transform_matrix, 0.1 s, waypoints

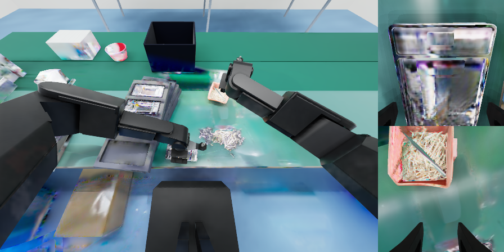R 636 -166 166, 39 -12 -91, -30 -95 -1, 34. L 389 58 24, -1 2 -100, -100 9 1, 89. Base. Camera 217 23 573, 49 0 -87, 0 -100 0
right matrix: 0.869 -0.299 0.394 0.636 -0.276 -0.954 -0.117 -0.166 0.411 -0.007 -0.912 0.166; gripper: 0.034
left matrix: -0.090 -0.996 -0.012 0.389 -0.996 0.089 0.016 0.058 -0.015 0.014 -1.000 0.024; gripper: 0.089
base: 0.000 0.000 0.000

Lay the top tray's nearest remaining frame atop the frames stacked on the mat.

right matrix: 0.874 -0.298 0.383 0.636 -0.276 -0.954 -0.113 -0.166 0.399 -0.007 -0.917 0.166
left matrix: -0.093 -0.996 -0.011 0.382 -0.996 0.093 0.001 0.055 0.000 0.011 -1.000 0.048; gripper: 0.090
